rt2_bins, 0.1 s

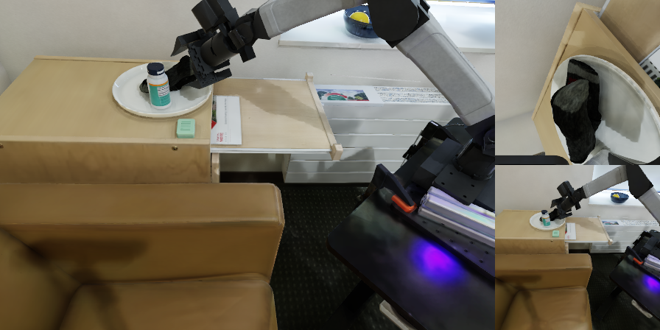R 629 256 208, 78 -1 -62, -62 -1 -78, 74. Camera 18 627 598, 48 -51 -72, -68 -73 7

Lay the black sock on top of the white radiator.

0 135 128 126 128 127 128 0
